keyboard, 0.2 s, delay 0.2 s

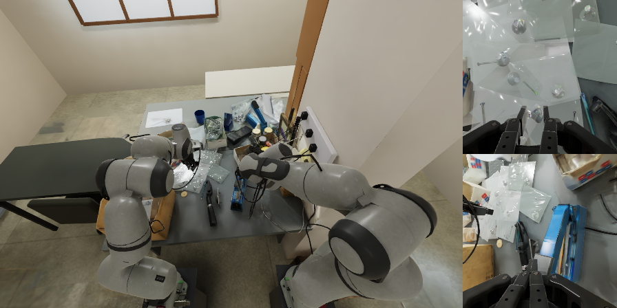R 20 860 559, -47 85 23, 87 49 -5, 0. L -286 997 722, 0 100 -1, 90 -1 -44, 26. Camera 1082, -3 77 64, 100 3 0

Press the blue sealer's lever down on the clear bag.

R> x1 L> d18 r2 s3 q8 x26
